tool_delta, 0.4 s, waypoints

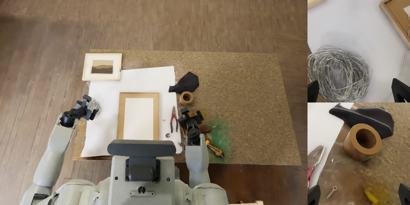R 217 1159 369, 0 61 79, 88 -38 30, 89. L -372 1157 407, 28 77 58, 87 5 -48, 84. Camera 1284, 0 94 35, 100 0 0

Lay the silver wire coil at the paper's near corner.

R502498499500500500500 L492447488487476514500
